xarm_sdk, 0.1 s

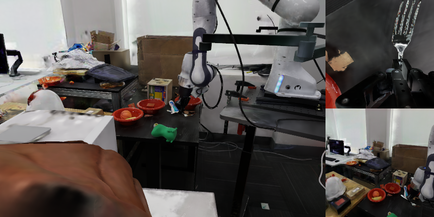R 471 53 45, 15 -2 -99, 12 99 -1, 9. Camera 5 1104 558, 45 -80 -39, -87 -49 0
arm.set_servo_cartesian([470.6, 52.6, 45.1, -179.7, 8.8, 173.2])
arm.set_gripper_position(90)

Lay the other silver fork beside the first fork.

arm.set_servo_cartesian([466.0, 48.3, 91.6, -180.1, 10.1, 172.7])
arm.set_gripper_position(4)
